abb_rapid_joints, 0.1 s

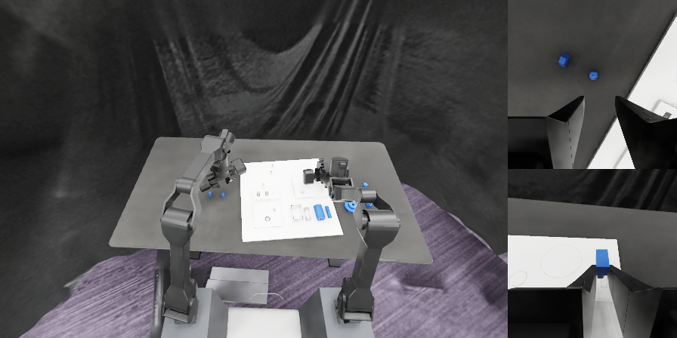R joints -3 117 61 26 -8 -5, 532 -249 54, 86 10 -51, 12 -99 0, 9. L joints -14 122 109 -73 -4 -43, 421 161 106, 10 6 -99, 49 -87 0, 30. Camera -90 22 844, 62 2 -78, 0 -100 -2
T_ROB_R: MoveAbsJ [-2.6,117.3,60.9,25.7,-8.2,-5.0], vmax, fine, tool0;
T_ROB_R: g_MoveTo 8.7;
T_ROB_L: MoveAbsJ [-13.6,121.6,109.1,-72.6,-4.4,-42.8], vmax, fine, tool0;
T_ROB_L: g_MoveTo 30.4;

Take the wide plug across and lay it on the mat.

T_ROB_R: MoveAbsJ [3.8,117.3,59.2,29.5,-5.6,-3.9], vmax, fine, tool0;
T_ROB_R: g_MoveTo 3.6;
T_ROB_L: g_MoveTo 30.6;
